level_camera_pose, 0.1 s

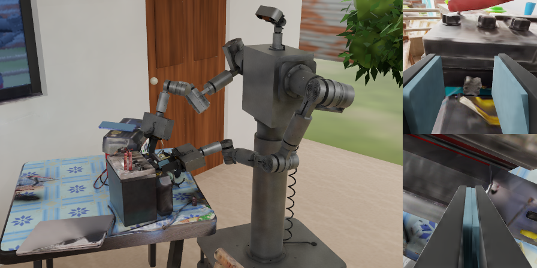R -215 732 1810, -25 94 -25, -70 0 72, 0. L -150 737 1650, -90 19 -39, -40 -1 92, 32. Camera 956, 0 34 94, 100 0 0
R446683702475594475430500572000 L463684662410519461460499592032

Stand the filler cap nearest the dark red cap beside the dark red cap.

L463685662409516461460499592033
